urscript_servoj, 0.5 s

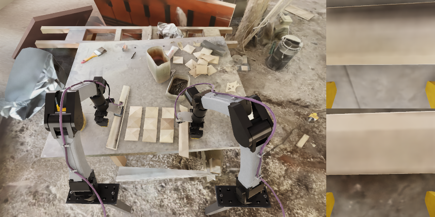R joints 27 116 75 -48 -3 -60, 321 -136 18, -1 7 -100, 100 -6 -1, 93. L joints 2 121 82 -52 4 97, 382 316 16, 0 -7 -100, -100 8 0, 92. Camera -121 -6 843, 56 3 -83, 2 -100 -2
servoj([0.4688, 2.0224, 1.3136, -0.8420, -0.0597, -1.0436]) # right
rq_move(0) # right
servoj([0.0377, 2.1058, 1.4343, -0.9061, 0.0617, 1.6903]) # left
rq_move(3) # left

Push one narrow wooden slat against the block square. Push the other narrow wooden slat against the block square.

servoj([0.4779, 2.0424, 1.3118, -0.8248, -0.0605, -1.0343]) # right
servoj([0.0269, 2.1171, 1.4225, -0.8841, 0.0626, 1.6780]) # left
rq_move(0) # left
